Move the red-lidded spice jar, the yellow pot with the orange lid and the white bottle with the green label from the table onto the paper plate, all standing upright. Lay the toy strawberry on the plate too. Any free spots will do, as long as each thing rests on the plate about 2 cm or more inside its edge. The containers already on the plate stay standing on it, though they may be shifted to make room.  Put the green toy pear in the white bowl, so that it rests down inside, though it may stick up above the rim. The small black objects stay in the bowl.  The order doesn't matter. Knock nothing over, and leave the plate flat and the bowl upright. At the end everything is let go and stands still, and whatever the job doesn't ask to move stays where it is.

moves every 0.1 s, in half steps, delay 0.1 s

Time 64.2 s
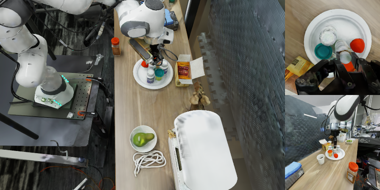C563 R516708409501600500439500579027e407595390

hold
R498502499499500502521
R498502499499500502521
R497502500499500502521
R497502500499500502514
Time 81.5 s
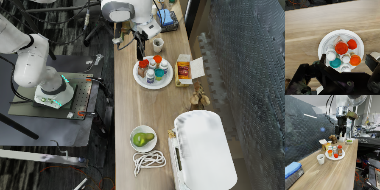C563 R503685404500600500506500600084e386592389

hold
hold
hold
hold
hold
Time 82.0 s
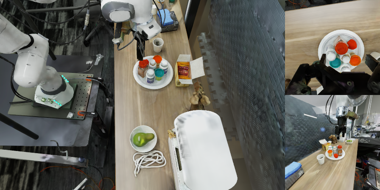C563 R503685404500600500506500600084e386592389

done
